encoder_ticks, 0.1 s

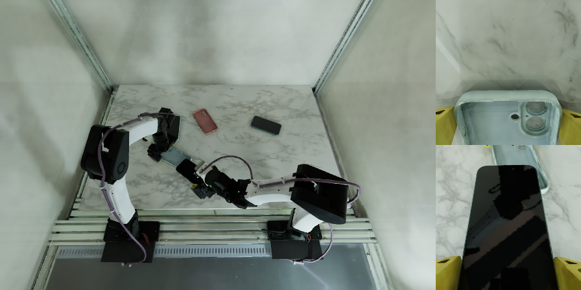R joints 68 94 36 19 13 11, 190 50 58, 50 61 -62, 77 -64 0, 72. L joints -14 112 72 -49 -6 -74, 340 228 13, 4 9 -99, 86 -52 -2, 76. Camera -110 -8 851, 50 -1 -87, -1 -100 1
2826,3117,2456,2261,2196,2172,72,1883,3319,2865,1489,1976,1204,76

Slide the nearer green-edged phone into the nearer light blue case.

2733,3178,2477,2359,2069,2058,57,1886,3327,2845,1521,1982,1218,68
